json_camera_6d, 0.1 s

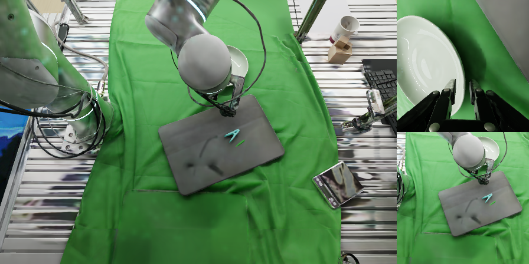R 67 -176 815, 14 -12 98, -23 96 14, 19. Camera 726, -1 -37 -93
{"arm": {"position": [0.067, -0.176, 0.815], "rotation": [0.964, 0.244, -0.107, -0.228, 0.963, 0.145], "gripper": 0.019}}

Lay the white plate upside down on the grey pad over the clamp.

{"arm": {"position": [0.067, -0.176, 0.815], "rotation": [0.964, 0.242, -0.108, -0.226, 0.963, 0.144], "gripper": 0.000}}
